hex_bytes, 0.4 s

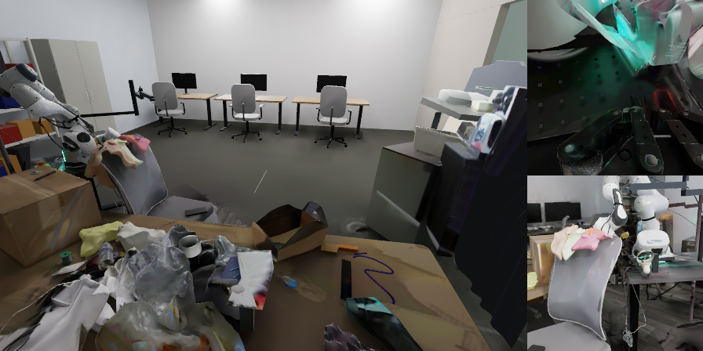R -1162 705 1766, -28 76 59, 88 -5 47, 8. Camera 867, 0 41 91, 100 0 0

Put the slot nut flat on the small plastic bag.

7E67686277D68117F5FF3
